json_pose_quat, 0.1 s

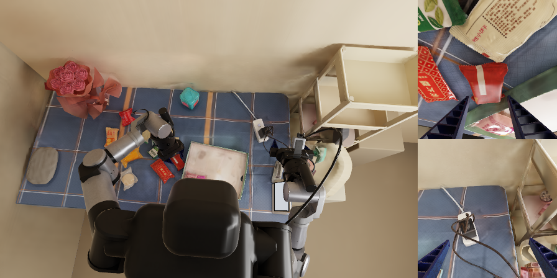R 392 -352 231, 83 0 -55, 0 -100 0, 103. L 323 128 37, -26 -21 -94, 62 -78 0, 53. Camera 73 -32 1234, 29 1 -96, 7 -100 1
{"right": {"position": [0.392, -0.352, 0.231], "rotation": [0.000, -0.881, -0.003, -0.474], "gripper": 0.103}, "left": {"position": [0.323, 0.128, 0.037], "rotation": [0.058, 0.931, 0.324, -0.160], "gripper": 0.053}}

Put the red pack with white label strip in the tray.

{"left": {"position": [0.317, 0.127, 0.021], "rotation": [0.057, 0.930, 0.324, -0.164], "gripper": 0.047}}
